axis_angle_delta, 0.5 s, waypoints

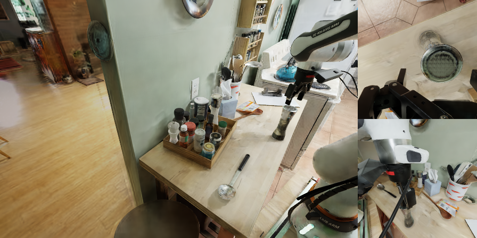R 306 -317 219, -1 0 -100, 13 99 0, 88. Camera 37 566 629, 66 -49 -57, -59 -81 0

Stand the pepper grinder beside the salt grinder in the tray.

position: -0.1 1.0 -4.9; rotation: -0.17 -0.91 0.38 0.6; gripper: 8.8
